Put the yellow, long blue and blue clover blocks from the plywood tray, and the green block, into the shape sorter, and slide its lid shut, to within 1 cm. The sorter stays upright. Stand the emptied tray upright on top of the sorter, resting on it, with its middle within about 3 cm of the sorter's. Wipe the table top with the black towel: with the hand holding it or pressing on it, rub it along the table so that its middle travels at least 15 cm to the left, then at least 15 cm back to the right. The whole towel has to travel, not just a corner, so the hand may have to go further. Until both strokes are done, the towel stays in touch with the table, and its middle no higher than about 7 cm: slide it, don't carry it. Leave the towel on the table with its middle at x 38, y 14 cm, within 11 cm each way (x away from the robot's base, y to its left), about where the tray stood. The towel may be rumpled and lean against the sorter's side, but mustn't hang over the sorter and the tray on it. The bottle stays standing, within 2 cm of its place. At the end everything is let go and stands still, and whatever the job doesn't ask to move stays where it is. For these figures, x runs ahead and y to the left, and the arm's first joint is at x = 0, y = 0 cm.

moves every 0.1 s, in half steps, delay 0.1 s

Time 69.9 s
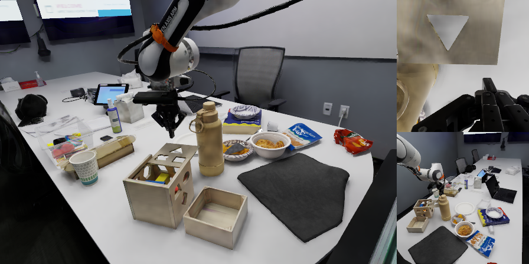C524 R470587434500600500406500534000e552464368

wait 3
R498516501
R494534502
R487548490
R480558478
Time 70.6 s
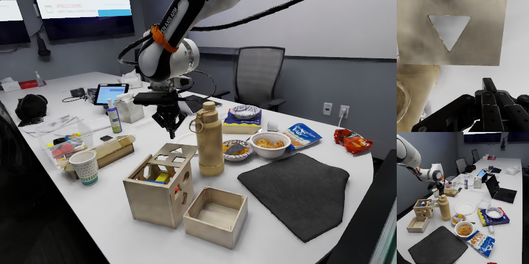C524 R471588433501600500406501534000e552465368

R472546458
R464530444
R462516434502502506500
R463508427502502506500
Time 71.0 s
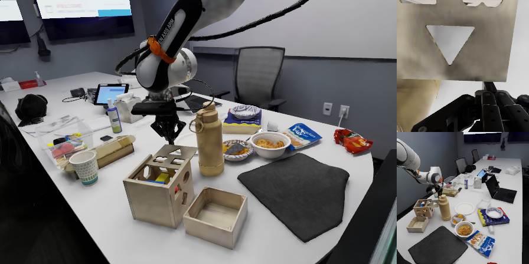C524 R468594426503600499406503534000e549468366

R469506424502502506500
R474504422502502506500
R478500427502502506500
R483498433502502506500
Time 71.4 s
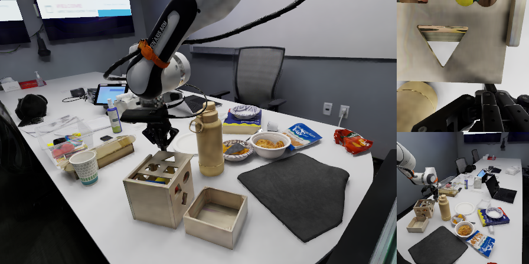C524 R464595418503600499406503534000e547468363

R487494443502502506500
R491494452502502506500
R497494467
R500494478
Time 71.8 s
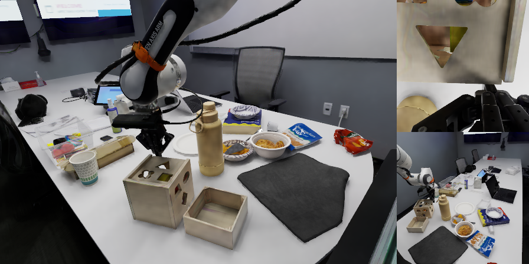C524 R461596410502600499406502534000e546467359

R508482499
R514468514
R518436512
R520408507
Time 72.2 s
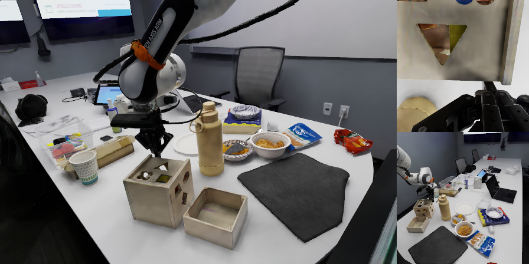C524 R461594410502600500406502535000e547465359

R535404485499500503535
R549410467498500501535
R580438437500502500532
R602466412499502498524
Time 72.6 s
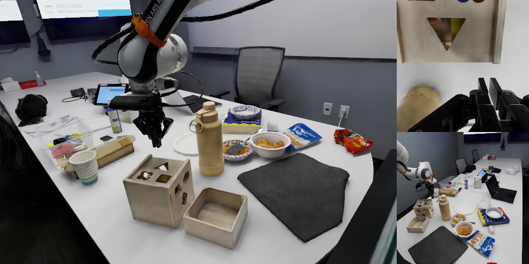C524 R462582410500600500407500536015e551457357

R626488387502504499515
R639496375503506501507
R650508371505508502500
R654514369506508504500
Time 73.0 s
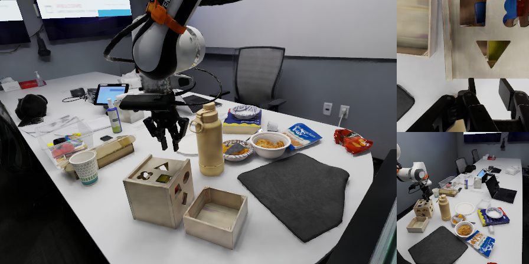C524 R478581394502600497408503539035e559445350

R653526374506508504500
R648538376506506504500
R640550383507506506500
R632558389505506507500
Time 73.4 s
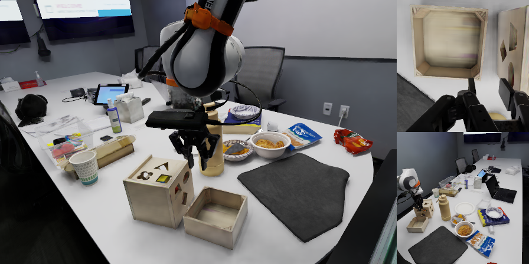C524 R498588376503600498410504543035e566438344

R615554401505504507500
R598546412503504507500
R568528433503504507500
R546516449503504507500
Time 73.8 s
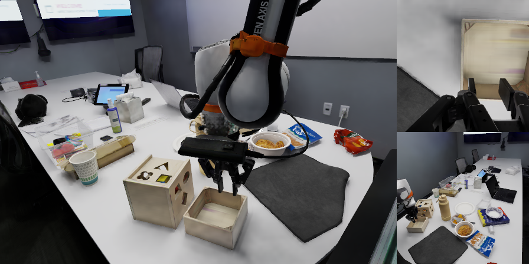C524 R513597364503600499411504545035e567437341

R521504467501502508500
R507496480501500508500
R499492487501500508500
R497490493501500508500
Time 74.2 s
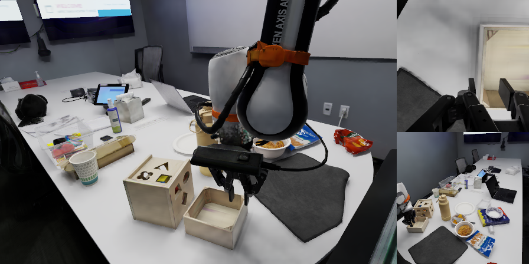C524 R518600360503600499411503546035e567437340

R497490493501500508500
R497490493501500508500
R499492492
R500492496
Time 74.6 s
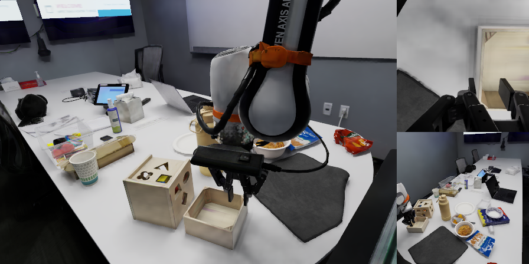C524 R517599360501600500411501546035e567436340

R502492499
R501494502
hold
hold
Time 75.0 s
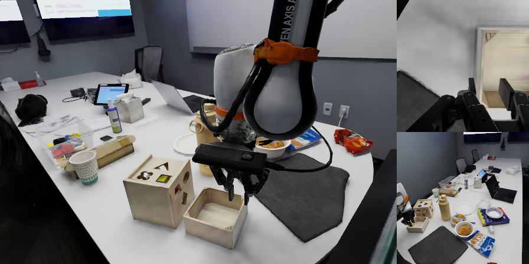C524 R517598359499600500411499546035e568436340

hold
R499504498
R499504498
hold
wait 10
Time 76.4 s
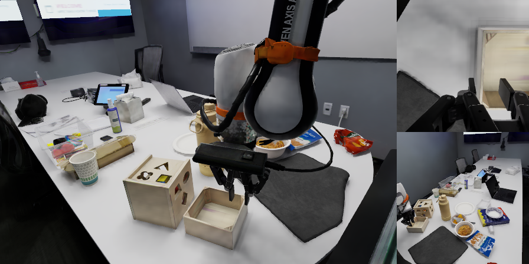C524 R517598359499600500411500546035e568436340

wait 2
R491514504
R485526506
R487546505
R492560506
R494570507
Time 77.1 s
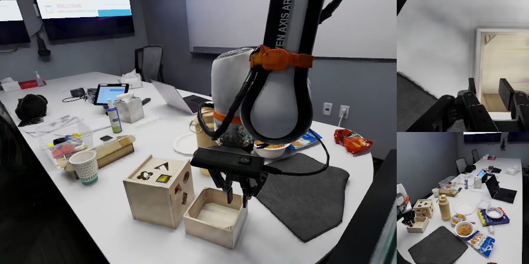C524 R516602359500600500411500546035e564439341

R497574508
R500568506
R506560504
R504540505
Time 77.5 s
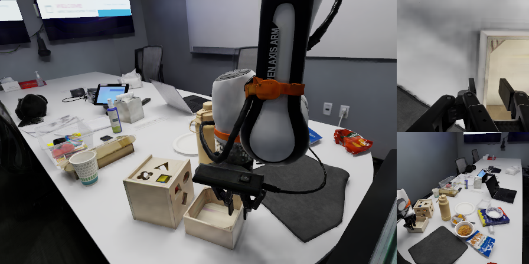C524 R517612359501600500411501546035e557445343

R500522506
R497508508
R495500509
R496496506
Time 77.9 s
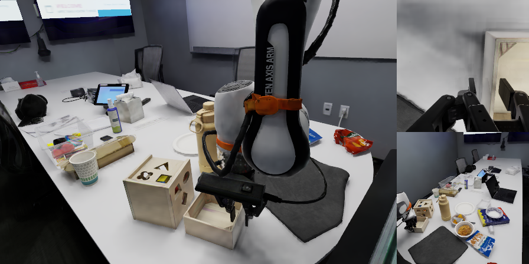C524 R518615359501600500411501546035e554448344

R499498507
R500498506501498502465
R502498504500498500465
R503498501500498500468
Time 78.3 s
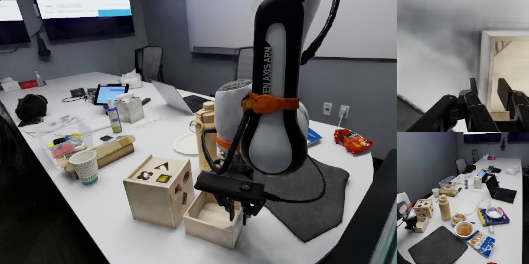C524 R517615359500600500411500546027e554448345

R502498499500498500477
R502498499500500500486
R502498499500500500494
R502498499500500500494
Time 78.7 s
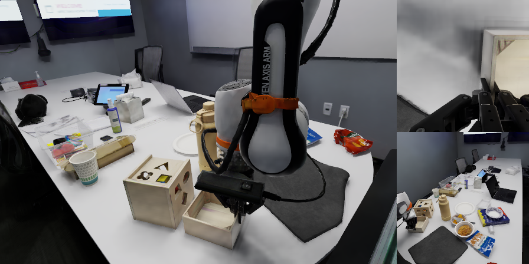C524 R517615360500600500411500546006e555448345

R502498499500500500494
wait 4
R514486496
R525474492
R525442492
R517412493
R508382494
R508362494
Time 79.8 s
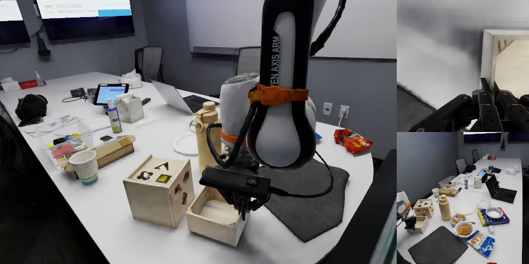C524 R519608359499600500411499546006e561442343

R510352492
R512348488
R512348486
R511352489
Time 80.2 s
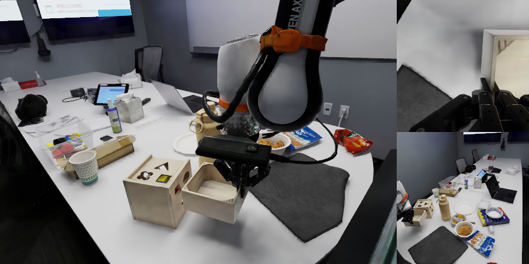C524 R519590360499600500410499544006e577431338

R494362500499500498494
R476374510
R450410525501498497494
R428442536500496496494
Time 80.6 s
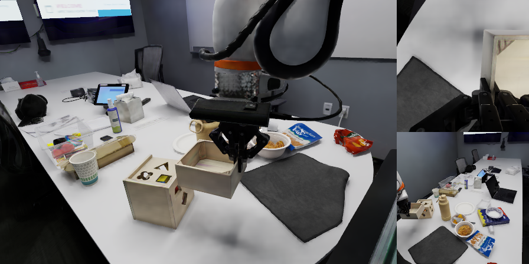C524 R516572360498600499410498543006e591424337

R397476554502494495494
R374502567501490493494
R358520576501490493494
R350532582502490490494
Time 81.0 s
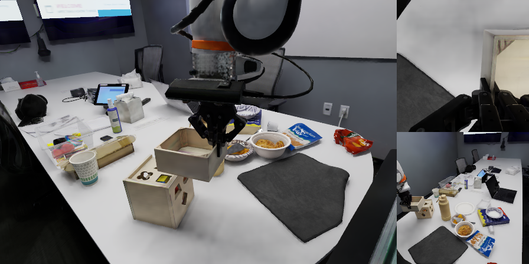C524 R504567365496600499409497540006e589425338

R361536577502492490494
R372534568501492491494
R401526548500494494494
R424518536500496494494
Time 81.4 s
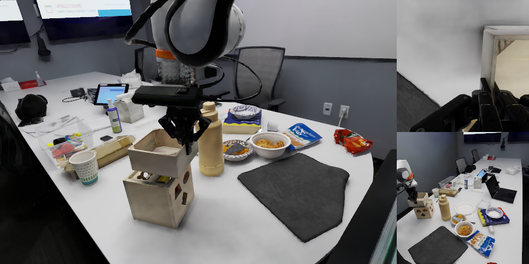C524 R485572376497600500407498536006e572433339

R452510520500498494494
R470502510500498494494
R483500505
R488498503
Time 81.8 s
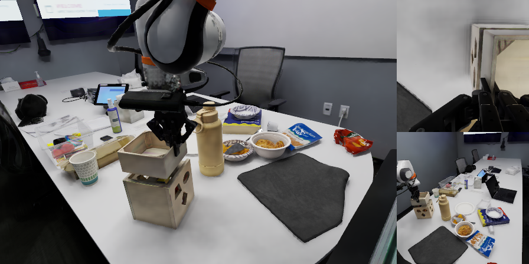C524 R480573379498600501406498535006e567437340

R493498503
R493498503
R493498503
R495500504
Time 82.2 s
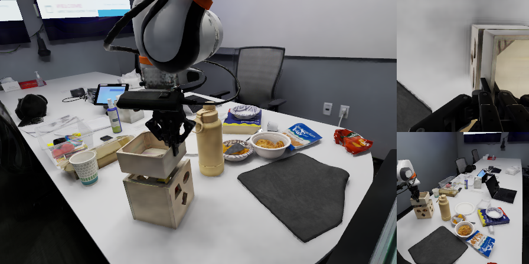C524 R479573378500600500406500535006e566437340

R497502503
hold
hold
hold
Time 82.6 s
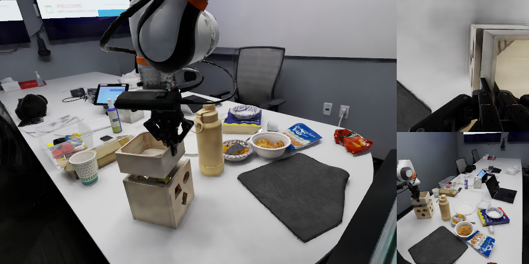C524 R478573379500600500406500535006e565438341

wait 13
R498506501
R493516503
R494524502
R494534502
R498538501
R500540500
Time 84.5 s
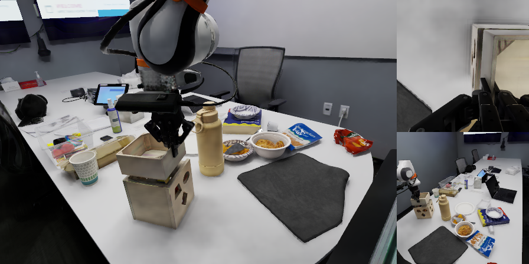C524 R479574379501600500406501535006e565438341

R496532502
R494524500
R491518499
R491514499
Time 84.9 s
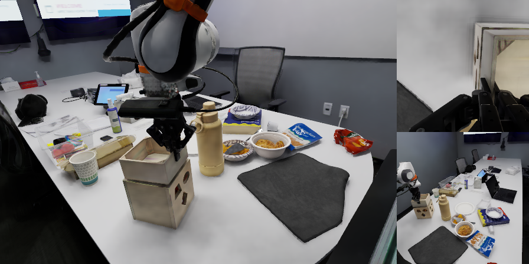C524 R480577379502600501406502535006e563439341

R493512499
R497510497
R497506499499500503520
R499502498498500501520
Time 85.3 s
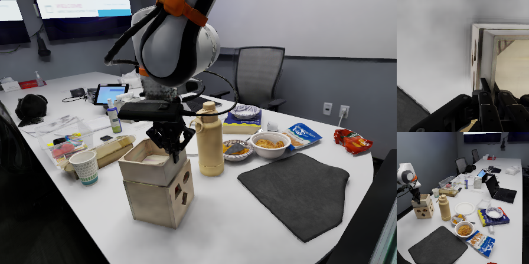C524 R479579379500600501406500535006e562440341

R500500500498500501519
R502500499500500500511
hold
hold
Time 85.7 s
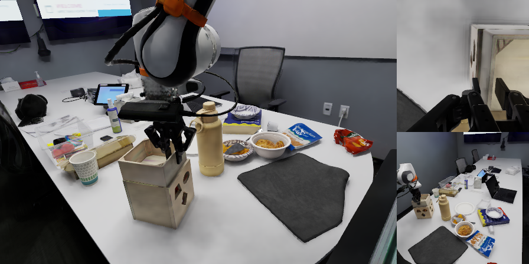C524 R478579379500600500406500535026e563440341

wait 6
R509482496
R517466493
R518434492
R519404494
R537400489499504498534
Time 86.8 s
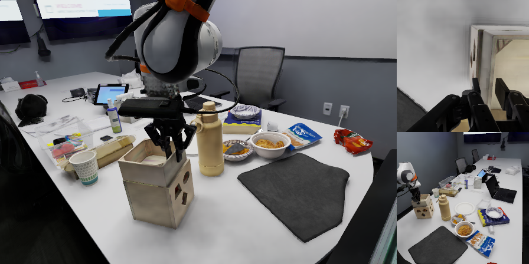C524 R478574378498600500406498534026e566437341

R557406485500508496534
R593442479500514494531
R620474476501518493523
R641516491500524494514
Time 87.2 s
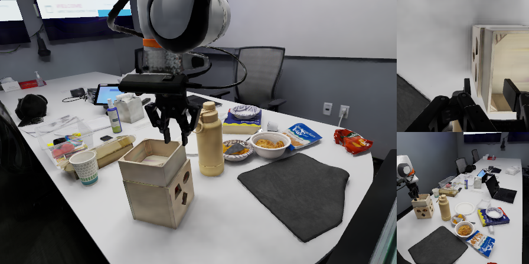C524 R486565377498600499408498538054e575431340

R648544508500528496506
R649566529501530497500
R647578541502532499500
R645584548502534499500
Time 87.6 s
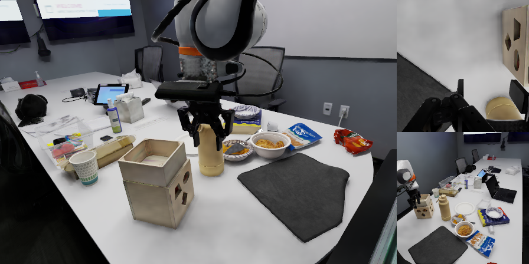C524 R507574379500600499413501549059e581428341

R642586549503534501500
R638588551501534502500
R634594553500532500500
R633598555500532500500
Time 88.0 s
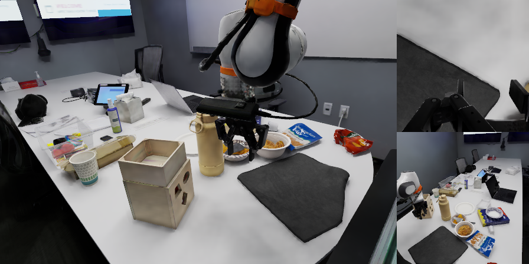C524 R526585385500600500421500562059e581429344

R631600556502530499500
R631602556502528499500
R631604556499528498500
R629606555499528498500
